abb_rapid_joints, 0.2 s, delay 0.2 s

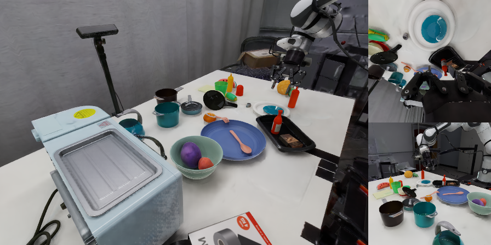R joints -53 33 16 -91 17 105 -135, 532 -306 148, 3 51 -86, -100 0 -3, 59. Camera 311 572 492, 57 -62 -54, -75 -66 -2
MoveAbsJ [-52.6,33.5,16.2,-91.1,17.2,104.7,-134.8], vmax, fine, tool0;
g_MoveTo 59.2;

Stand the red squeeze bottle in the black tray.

MoveAbsJ [-47.2,23.6,10.9,-100.5,2.7,119.2,-127.9], vmax, fine, tool0;
g_MoveTo 61.9;
